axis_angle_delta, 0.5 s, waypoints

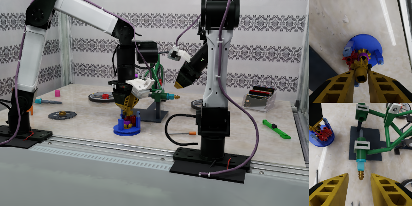R 286 -139 145, 7 66 -75, 98 7 16, 32. L 151 -2 85, 1 -2 -100, -89 45 -2, 17. Camera -865 -412 398, 92 29 -27, 30 -95 1

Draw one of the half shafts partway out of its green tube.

right position: -0.1 0.5 -3.1; rotation: 0.01 -1.00 -0.09 13.3; gripper: 3.3
left position: -0.2 0.2 -0.6; rotation: -0.34 0.66 -0.66 1.5; gripper: 0.0
